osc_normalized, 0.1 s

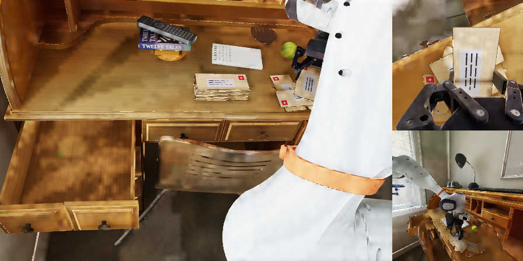R 525 -406 75, 1 0 -100, 59 80 0, 69. Camera -70 233 713, 58 -29 -76, -32 -94 11

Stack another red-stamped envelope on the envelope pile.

[-0.008, -0.008, -0.005, 0.000, 0.000, 0.000, 0.08]
